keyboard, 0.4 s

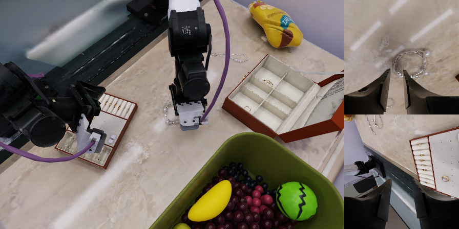R -183 497 295, 64 64 43, -46 76 -45, 39. L 38 589 318, 4 95 -31, -99 0 -14, 24. Camera 622, 0 89 45, 100 0 0

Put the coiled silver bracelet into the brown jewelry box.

L> f8 x1
